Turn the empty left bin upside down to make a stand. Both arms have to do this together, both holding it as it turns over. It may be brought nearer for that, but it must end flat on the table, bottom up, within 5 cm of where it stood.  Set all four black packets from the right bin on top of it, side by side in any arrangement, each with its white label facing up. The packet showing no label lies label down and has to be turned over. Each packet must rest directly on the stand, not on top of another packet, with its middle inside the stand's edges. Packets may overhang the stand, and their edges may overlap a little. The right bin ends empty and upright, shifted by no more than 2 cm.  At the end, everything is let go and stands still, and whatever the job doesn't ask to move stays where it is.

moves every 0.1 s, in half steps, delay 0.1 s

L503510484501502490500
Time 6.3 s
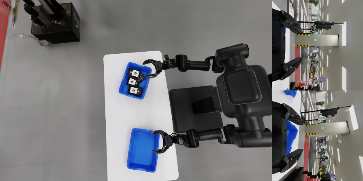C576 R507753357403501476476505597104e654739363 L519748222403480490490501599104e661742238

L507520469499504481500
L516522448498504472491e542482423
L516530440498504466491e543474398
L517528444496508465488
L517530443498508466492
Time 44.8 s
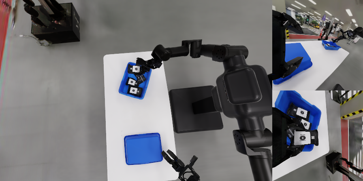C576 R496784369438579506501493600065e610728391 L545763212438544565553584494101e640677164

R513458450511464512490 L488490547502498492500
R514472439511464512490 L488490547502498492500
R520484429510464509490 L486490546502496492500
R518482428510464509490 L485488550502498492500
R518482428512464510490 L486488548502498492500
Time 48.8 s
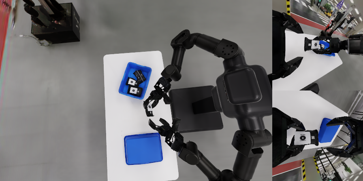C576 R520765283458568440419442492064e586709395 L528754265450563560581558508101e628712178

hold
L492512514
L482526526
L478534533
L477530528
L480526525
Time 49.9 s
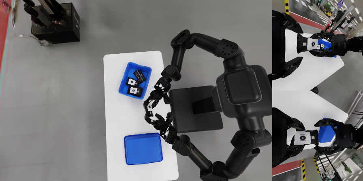C576 R520764283458568440419442492064e586709395 L521764275450563560581558508101e621721186

L493510508
L491510508
L491510508
L494506505500500500460
L498502501500500500460
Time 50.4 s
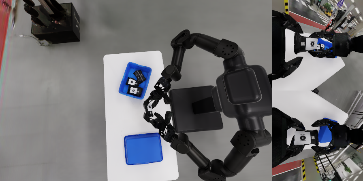C576 R520764283458568440419442492064e586709395 L520766277450563560581557507096e619722188

L499500498500498500460
L499502498500498500460
L502504501501500498460
L502504501501500498460
L502504501501500498460
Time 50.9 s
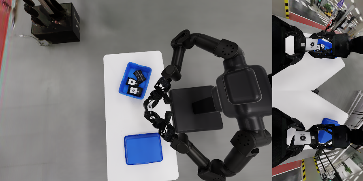C576 R520765283458568440419442492064e586709395 L519765277450562560581558508065e619722188

hold
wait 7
R500498500500500500528
R500498500500500500528
R500498500500500500523
R500510508503502497509
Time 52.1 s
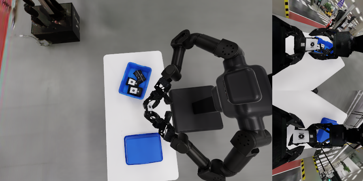C576 R520763282457567439419441493089e586709395 L520766277450563560582557508065e619722189

R500510508
R499506504
R499504504
R501504502
R513482521
R526460537
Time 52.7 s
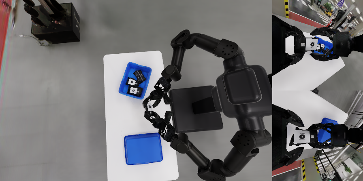C576 R521763284458568440418443492091e587708396 L520766277450563560582557508065e620722189

R517466528
R509480538496508501500 L497498491502494499490
R505484560492516498500 L493498481505486497490
R504486564493516496500 L495500482505486497490
R488504559490520497500 L494502477509482497490
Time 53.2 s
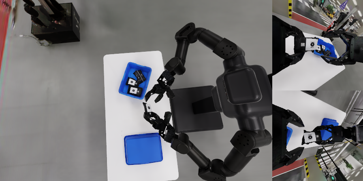C576 R523756296454566441418443502091e593703405 L519766275447562558582556515065e621723189

R476520560487526496500 L490500470512474495490
R480528552492522493500 L494502473509478497490
R478526552491522495500 L494500477509480497490
R472524556487526496500 L493502469510474495490
R477528554491522495500 L493500475510480495490
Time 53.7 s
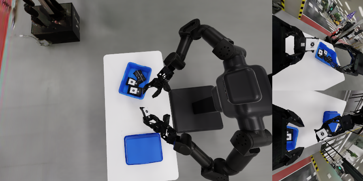C576 R516760309443561444419447526091e601702410 L516766266437559550578550538065e626726190

R478526552489522495495 L494500477510480495490
R472526556487526494495 L489500467512474495490
R475526555491522495500e526512504 L494500477509478497490
R476524551491522495500e524514503 L494500473509478497490
R475528555487528494500 L490498470512476495490
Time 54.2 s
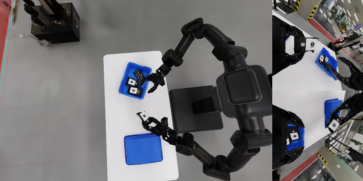C576 R509765321435558451424454546086e606703412 L513766260430558543570543557065e631729193

R479524548489522497500 L492500472509480497490
R479524548489522497500 L493498475509478497490
R472528558487526494500 L490500470512474495490
R477524549489522495500 L492498477511480497490
R477524549489524497500 L490500470510478495490
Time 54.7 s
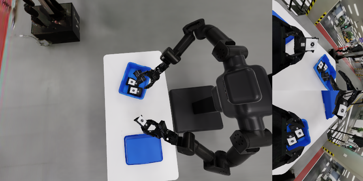C576 R503771334427555459435463566086e610706412 L511766252425557533558535574065e633734200

R473526555487528496500 L488502463512472495490
R480526546491522495500 L490500472509478497490
R480526540490524493495 L491506466512478495490
R477528541486530492495 L485504454514470496490
R481534536487534488495 L483510440514464494490
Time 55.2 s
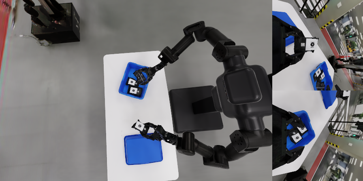C576 R496777346422555471451474583083e612711409 L508766242421557520540524588065e634738208

R489536524489536486500 L480512442515466492490
R492534506489534486500e499552456 L478514435515466492490
R492532498490534484500e494554450 L476512434516464494490
R495532494488534484500 L478512435516464494490
R492528493490534484500 L478514435516466494490
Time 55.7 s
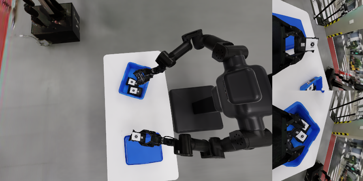C576 R495787349424565491477486596081e611721399 L503770227421561504512509599065e630742220

R490528497490534484500 L476520434514466494490
R492526493489534486500 L478528435514466494490
R493516496494520492500 L486518462509480497490e480496502
R494514494494516492500 L494526486502492499490e502496480
R495514503494520492500 L498538491
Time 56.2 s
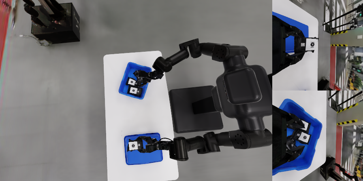C576 R494793349432573505500493600081e607729388 L498775215423564492490500600065e625743227

R495514496494518492500 L504548499
R496512499495514494500 L504540499
R494514498494518492500 L502522499
R496518499494520492500 L502510501e504496474
R495514496494518492500 Le503494470
